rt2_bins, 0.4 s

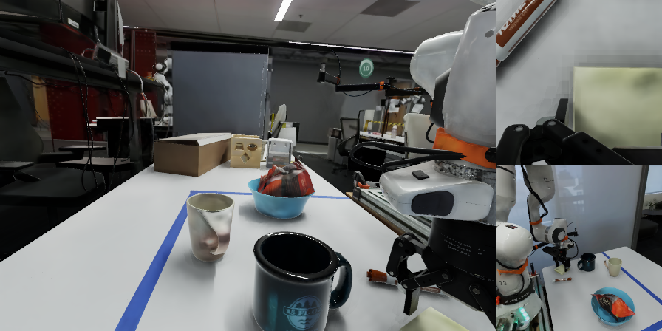R 230 257 13, -12 -5 -99, -44 90 0, 89. Camera 500 466 258, -9 -97 -22, -100 8 6

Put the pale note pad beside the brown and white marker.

0 128 127 149 128 128 128 0
